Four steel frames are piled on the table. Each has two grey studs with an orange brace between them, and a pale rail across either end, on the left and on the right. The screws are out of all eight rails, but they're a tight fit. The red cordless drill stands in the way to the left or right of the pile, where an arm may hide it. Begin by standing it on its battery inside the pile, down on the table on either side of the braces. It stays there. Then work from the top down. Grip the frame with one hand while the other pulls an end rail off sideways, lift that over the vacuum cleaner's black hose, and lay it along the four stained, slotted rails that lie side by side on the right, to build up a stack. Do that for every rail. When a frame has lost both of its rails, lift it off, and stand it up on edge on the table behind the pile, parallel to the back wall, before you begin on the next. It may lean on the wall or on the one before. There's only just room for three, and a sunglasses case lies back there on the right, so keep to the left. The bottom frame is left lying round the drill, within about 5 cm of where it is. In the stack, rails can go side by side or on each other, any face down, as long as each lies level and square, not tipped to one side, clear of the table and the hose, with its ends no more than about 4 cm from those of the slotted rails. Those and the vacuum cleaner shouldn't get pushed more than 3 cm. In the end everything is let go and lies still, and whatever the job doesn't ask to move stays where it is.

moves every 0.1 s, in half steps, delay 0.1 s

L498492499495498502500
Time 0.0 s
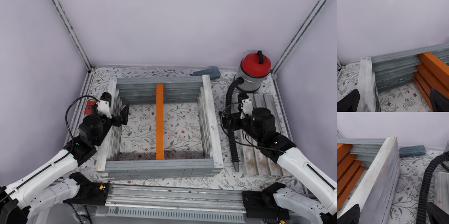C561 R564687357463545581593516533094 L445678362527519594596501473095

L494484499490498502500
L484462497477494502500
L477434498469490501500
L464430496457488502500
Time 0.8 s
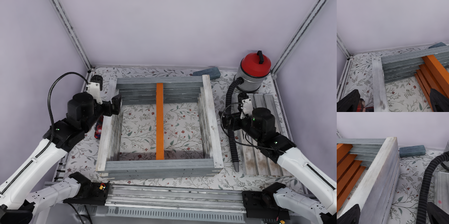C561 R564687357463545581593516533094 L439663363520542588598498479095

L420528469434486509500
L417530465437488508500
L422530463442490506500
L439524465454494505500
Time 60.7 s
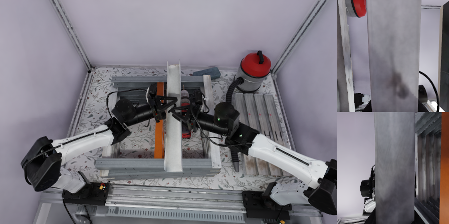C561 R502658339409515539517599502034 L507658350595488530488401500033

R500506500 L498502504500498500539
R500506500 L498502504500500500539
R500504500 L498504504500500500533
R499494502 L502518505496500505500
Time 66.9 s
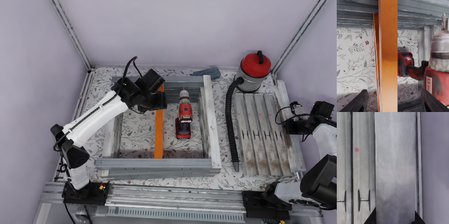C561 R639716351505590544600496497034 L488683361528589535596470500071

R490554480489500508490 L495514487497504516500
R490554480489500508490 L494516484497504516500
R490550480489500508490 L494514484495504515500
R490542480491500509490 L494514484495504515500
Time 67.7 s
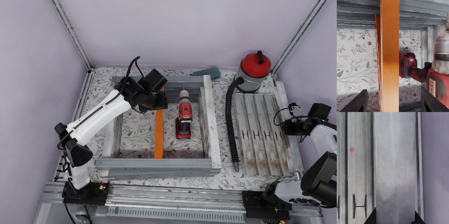C561 R640720352506589544600495497034 L488684362524591535597474500071

R487534476489500510490 L496510485496504509500
R486530478489500510490 L496508489497502507500
R488520483492500507490 L496504494
R489508490496498505490
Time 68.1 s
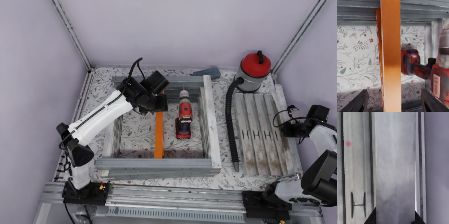C561 R639723350504591541600497496034 L488685359521592533598478498071

R492502494
R493500497
R495500497
R496498498
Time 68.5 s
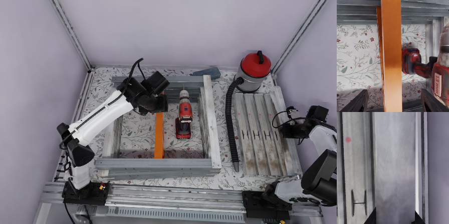C561 R638724349503592540600498496034 L487685359520592532598479498071

hold
hold
hold
hold
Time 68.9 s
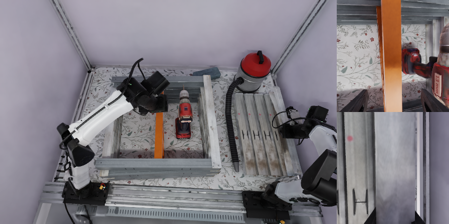C561 R638724349502592539600499497034 L487685359520592532598479498071

hold
R501504503 L503512504499500502500
R501512503 L504524506496500503500
R501520503 L506542507494500508500
R502526505500498496490 L506556510490500511500
R504526511 L506564510490500513500
R505526513501498494490 L505564509490500513500
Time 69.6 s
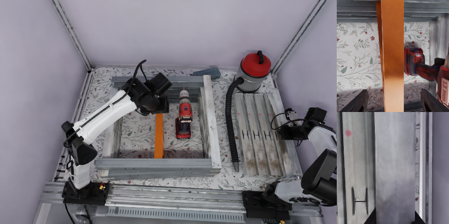C561 R637727347501592538600500497034 L488691360517594529599483498071

R506520511 L503554508493500510500
R506512511 L502546505493500510500
R507508512503500495514 L500530504495500506500
R506508511503500495510 L498522504
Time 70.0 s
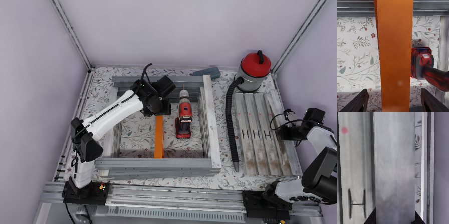C561 R637729347501593538600500497034 L489698361512596525599488499071

R506508511503500495509 L499510502
R503512504
R499514497
R498514495
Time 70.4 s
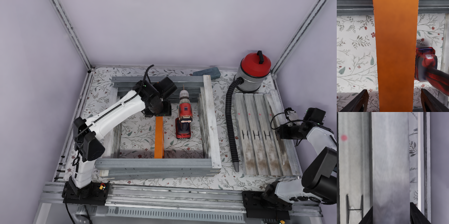C561 R638728350503591541600498497044 L489700361510597524599489499071

R498508495
R500504496
R500486496
R500468496
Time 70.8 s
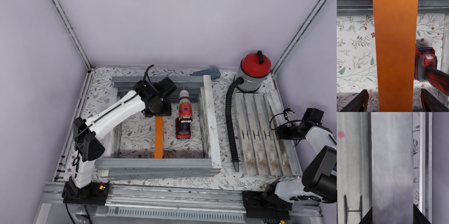C561 R638730349503592540600497498044 L489700361510596524599489499071

R500438496497500501512
R500408500500500500513
R502388505505500498509
R494382499505500498508
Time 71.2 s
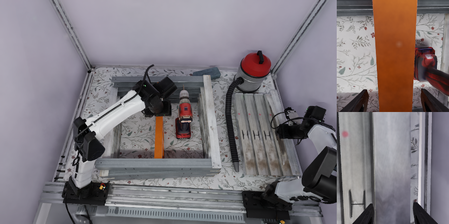C561 R638725349503593538600498498056 L489700361511596524599489499071

R483386490502500501507
R476394486499500502505
R463400485
R449404482500502504500
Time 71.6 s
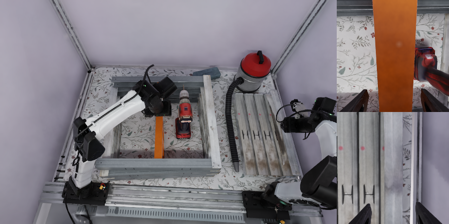C561 R637710350503592540600496499063 L489700361510596524599489499071

R443408480501504507500
R439408480503506508500
R439408480503508508500
R438412482504508506500
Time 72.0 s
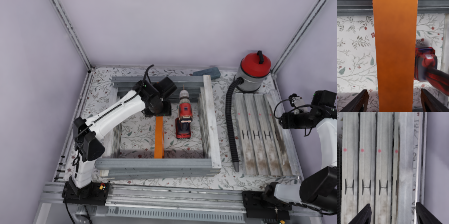C561 R628699350501592540600498502063 L489700361510596524599490499071

R433418482504508506500
R430422480504510506500
R431426478504510506500
R428432479506510507500
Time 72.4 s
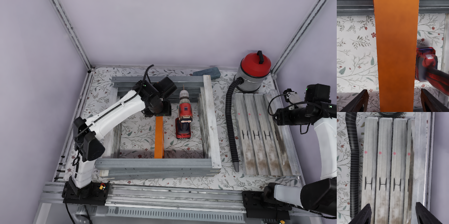C561 R617689349498591541600500504063 L489700361510597524599490499071

R428436479506512507500
R428442479506512507500
R424448482506512507505
R424454484508514506505
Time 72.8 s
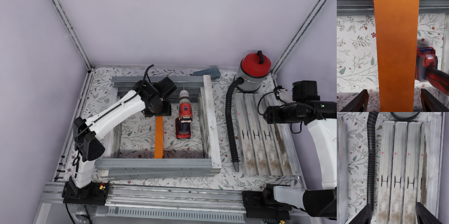C561 R604683348495591542600503505064 L489700361510597524599490499071

R426460483508514506500
R427466486510516507500
R428468488512516508500
R431472492512516508500
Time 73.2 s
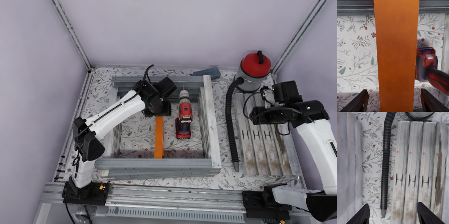C561 R589682346493591542600504507068 L489700361510597524599490499071

R428476497514516509500
R428482504514516509500
R428486508514516509500
R425494509512516508500
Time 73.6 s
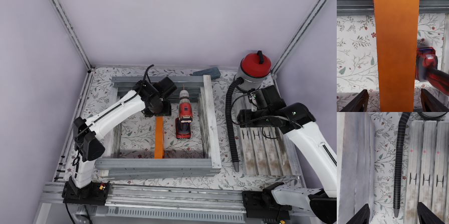C561 R575682344491589544600506507068 L489700361510597524599490499071

R423498513512516508500
R425496513512516508500
R431494514512516508505
R442490515512516508505
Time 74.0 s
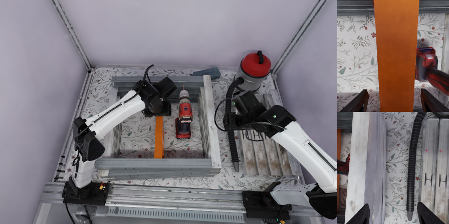C561 R562685343490589545599508507068 L489700361510597524599490499071

R450484516514516509500
R458476518515514509500
R465474519514514509500
R475472519514512509500
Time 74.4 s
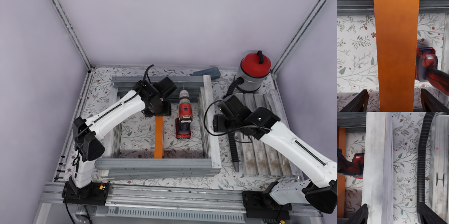C561 R554687342490588546600508505072 L489700361510597524599490499071

R480474519512510508500
R483474517510510507500
R482476514511508505500
R481476513511508505500
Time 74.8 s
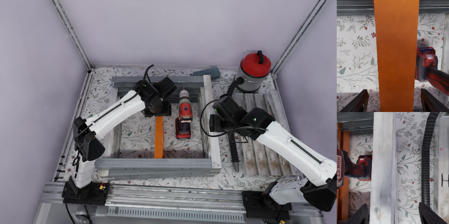C561 R550687343490587547599510504072 L489700361510597524599490499071

R481476513511508505500
R486474516510508507500
R491474515508508506500
R497474516508508506500
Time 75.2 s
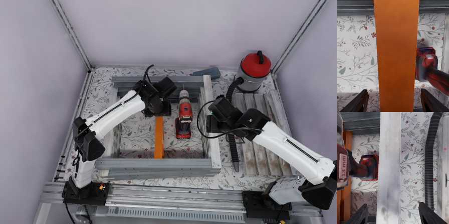C561 R547688342489587548599510504072 L489700361510597524599490499071

R498472514509508504500
R499472513509508504500
R499474513509506504500
R499478511507506503500
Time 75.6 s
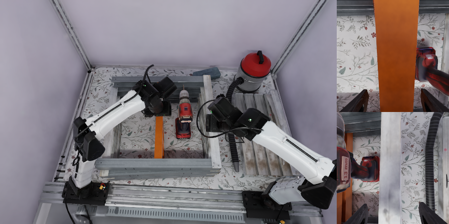C561 R547687343489586549599511503072 L489700361510597524599490499071

R501488507504504502500
R503492504
hold
hold
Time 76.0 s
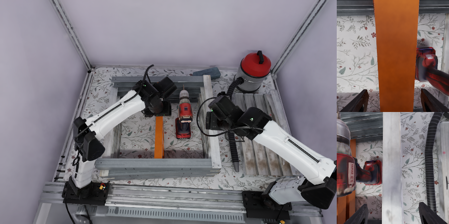C561 R547684344489585552599512501072 L489700361510597524599490499071

R503502499
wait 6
R500512500499500497500
R496522503500500496500
R495542506498500490500
R492562512498502486500
R490578513497502483500
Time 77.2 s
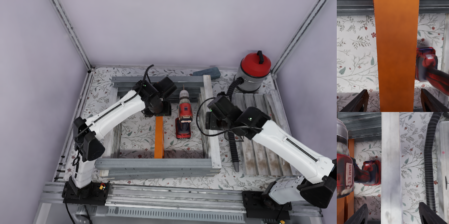C561 R547686345491585551599510501072 L489700361510597524599490499071

R489584510498500481500
R489570508501500485500
R491554509502502490500
R495534506503502493460 L500500500500500500460
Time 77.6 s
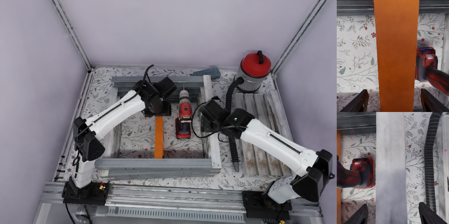C561 R545697347499587549600501500072 L489700361510597524599490499070

R498522504504502497460 L500500500500500500460
R501518498502500496460 L500500500500500500460
R502516496501500498475 L500500500500500500478
R502516496501500498476 L500500500500500500478
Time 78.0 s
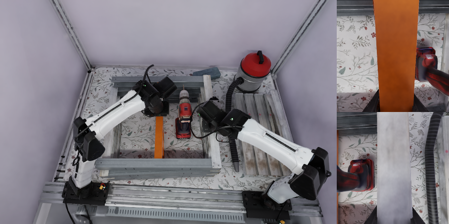C561 R545698348500587550600500500034 L489700361510597524599490499033

R502516496501500498476 L500500500500500500479
R502516496
R525516494499504497490
R548516492497506496490
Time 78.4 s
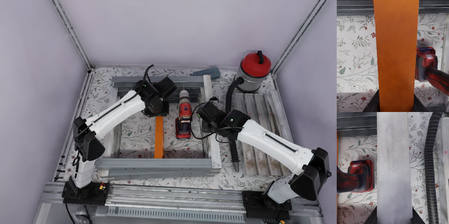C561 R545698348501586551600500499034 L489700361510597524599490499032

R570516488495510496490
R588516482492512494490
R583516484490512473490
R580516485488514455490 L497502501
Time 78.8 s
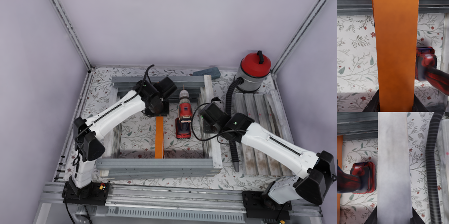C561 R546698348497584555600504500034 L490700361511597524599489499032

R577516486487516439490 L494502504
R577514487489516424490 L494502504
R579514486490516451490 L494500504
R585516485491514481490 L496502503
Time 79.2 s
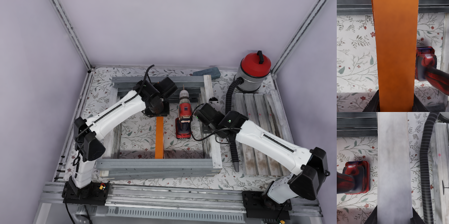C561 R546698348507584553600492499034 L490700360510597524599489499032

R585516485492510503490 L496502503
R587516484490510517490 L496502503
R583514484486510491490 L496500503
R577514483487512463490 L494502504
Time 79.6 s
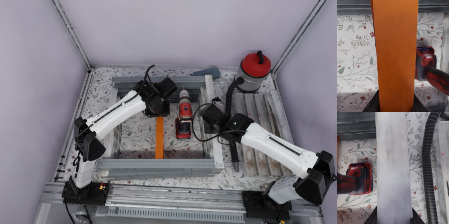C561 R547698348499583555600501499034 L490700360511597524599489499032

R577514483485514442490 L494502504
R574514484486516427490 L494502504
R578512484489516453490 L494500504
R585514485491514481490 L494502504
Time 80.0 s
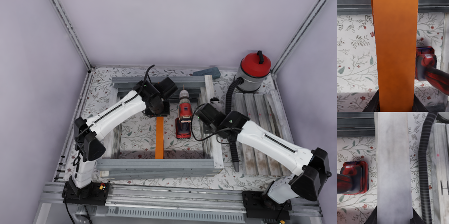C561 R547698348508584554600491499034 L490700360510597524599490499032

R590514483491512505490 L495502502
R593514482489512519490 L495502502
R586514481486512491490 L496500503
R577514481487510463490 L495502502
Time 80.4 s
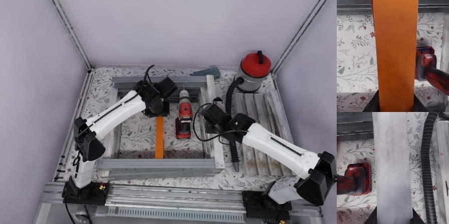C561 R548698348499583555600502498034 L490700360511597524599489499032

R573514481485512442490 L494502504
R570512482486514427490 L495502502
R577512483488514450490 L495502502
R583512484490512480490 L495500502
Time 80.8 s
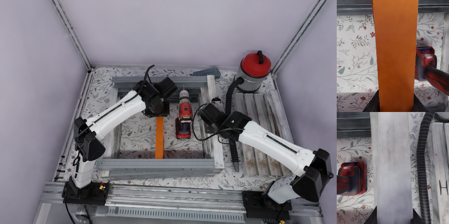C561 R549698348508584554600491498034 L490700361510597524599490499032

R588514482490510506490 L497502501
R593514482489508519490
R586512481488508492490
R573512481487506461490 L496502503
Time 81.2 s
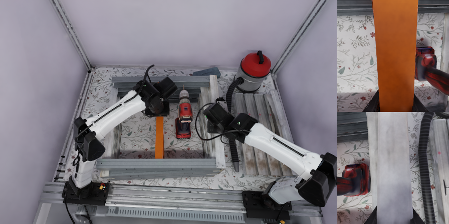C561 R552699348501584555600503494034 L490700361510596524599489499032

R538510480485498442490 L497502501
R528508482488494428490
R535508481488494455490
R546512477488496483490
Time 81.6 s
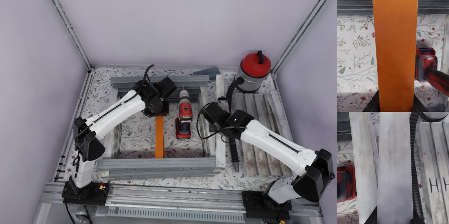C561 R554698349515583554599488491034 L489700361510597524599490500032

R553514476488496497490
R552510474488496503490
R552506474484494506490
R552500474485492508490
